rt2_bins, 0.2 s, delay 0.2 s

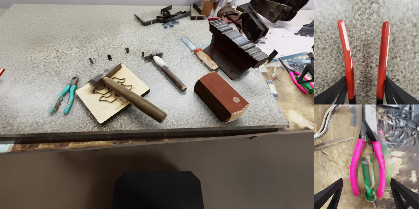R 573 -593 10, 11 3 -99, 19 -98 0, 79. L 518 618 35, 22 1 -98, -5 -100 -2, 57. Base. Camera 215 29 431, 50 -2 -86, -1 -100 2

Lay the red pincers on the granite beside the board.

0 128 127 125 129 128 129 51 128 128 125 128 128 128 137 128 128 128
